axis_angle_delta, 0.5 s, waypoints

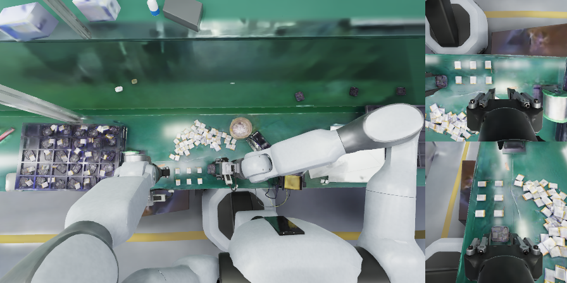R 254 173 19, 0 50 -87, 100 0 0, 42. L 256 372 103, 0 0 -100, 0 100 0, 28. Camera 280 170 931, 11 -1 -99, -6 -100 0

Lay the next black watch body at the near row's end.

right position: 0.1 0.1 -0.2; rotation: -0.13 -0.99 0.07 0.4; gripper: 5.7
left position: 0.0 0.0 0.0; gripper: 2.8
